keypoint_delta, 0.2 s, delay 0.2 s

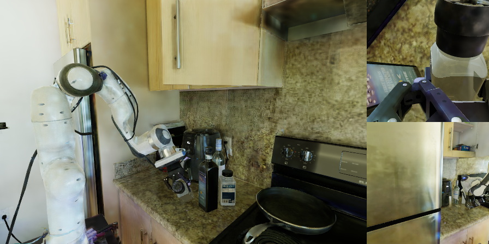R -2 449 794, 38 83 -41, -91 41 -2, 55. Camera 546, 0 14 99, 100 1 0

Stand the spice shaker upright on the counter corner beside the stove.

R489502488491485484567448461
